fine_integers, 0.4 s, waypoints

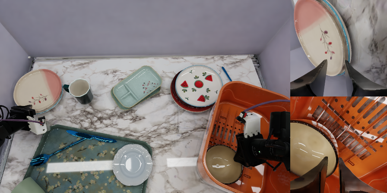R 265 -324 105, 28 24 -93, 29 -94 -16, 19. L 465 462 52, 69 -30 -65, -69 0 -73, 32. Camera 159 -2 772, 45 -1 -89, -1 -100 0
26527,-32390,10549,-28695,-3954,-4693,1939,46502,46159,5217,-16988,19317,-10640,3179

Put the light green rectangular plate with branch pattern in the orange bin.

31262,-27741,19223,-27635,-9463,-5889,1909,46494,46146,5210,-16992,19319,-10643,3114
